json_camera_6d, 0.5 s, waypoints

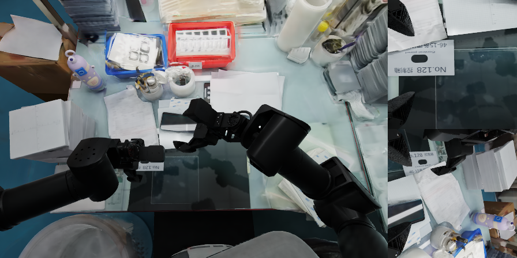R -55 -3 691, -70 -2 72, 30 -91 27, 92. L -193 129 799, 11 29 95, -1 96 -29, 92. Camera 849, -2 -29 -96
{"right": {"position": [-0.055, -0.003, 0.691], "rotation": [-0.650, -0.406, -0.642, 0.303, -0.913, 0.271], "gripper": 0.092}, "left": {"position": [-0.193, 0.129, 0.799], "rotation": [0.994, -0.018, -0.111, -0.015, 0.957, -0.290], "gripper": 0.092}}

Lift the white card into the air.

{"right": {"position": [-0.055, -0.003, 0.691], "rotation": [-0.649, -0.406, -0.643, 0.303, -0.914, 0.271], "gripper": 0.092}, "left": {"position": [-0.197, 0.153, 0.840], "rotation": [0.994, -0.023, -0.104, -0.008, 0.956, -0.294], "gripper": 0.092}}
